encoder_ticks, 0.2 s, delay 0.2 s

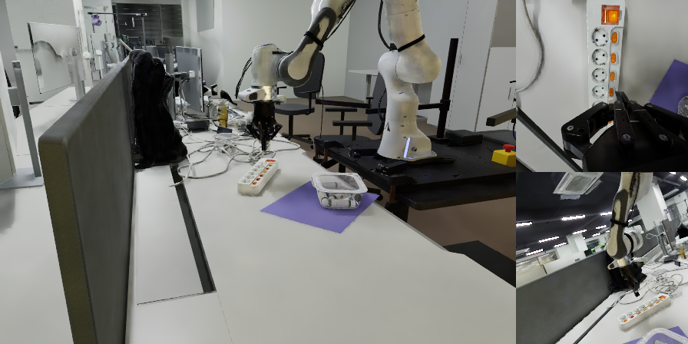R joints 5 17 -10 -131 9 147 -69, 531 -48 133, 0 0 -100, -84 55 0, 0. Camera 936 1213 483, -27 -91 -32, -96 29 -1
2110,2246,1934,560,2147,3725,1262,0

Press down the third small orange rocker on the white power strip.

2109,2250,1935,563,2148,3726,1261,40
